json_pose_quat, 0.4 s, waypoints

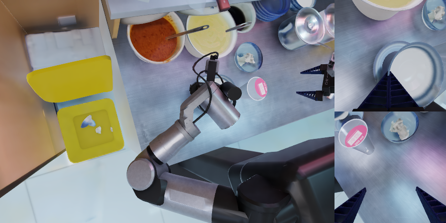R 243 -355 140, 28 51 -81, 73 -66 -17, 103. L 320 83 118, 26 -43 -86, -37 -87 32, 3. Camera 278 495 887, -1 -30 -96, -25 -92 29
{"right": {"position": [0.243, -0.355, 0.140], "rotation": [0.192, -0.879, -0.365, -0.237], "gripper": 0.103}, "left": {"position": [0.320, 0.083, 0.118], "rotation": [0.196, 0.952, -0.160, 0.171], "gripper": 0.003}}

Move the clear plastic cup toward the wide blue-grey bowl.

{"right": {"position": [0.243, -0.356, 0.140]}, "left": {"position": [0.319, 0.085, 0.087], "rotation": [0.195, 0.953, -0.159, 0.169], "gripper": 0.000}}
